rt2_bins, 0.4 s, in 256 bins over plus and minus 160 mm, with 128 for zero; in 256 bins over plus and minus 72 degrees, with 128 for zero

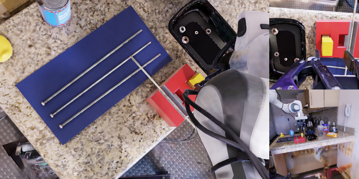R 536 -76 148, 2 -1 -100, -66 75 -2, 48. Camera 455 200 708, 10 -19 -98, -2 -98 19

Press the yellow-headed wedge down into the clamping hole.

0 128 128 104 128 128 128 116
